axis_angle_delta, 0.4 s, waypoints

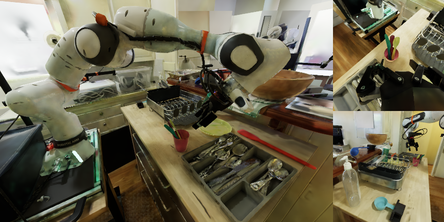R 493 -315 153, -42 49 -76, 73 69 4, 85. Camera 182 -650 426, 42 79 -44, 87 -49 -5

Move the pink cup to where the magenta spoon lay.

position: -0.4 -0.2 -0.8; rotation: -0.98 0.19 -0.11 2.8
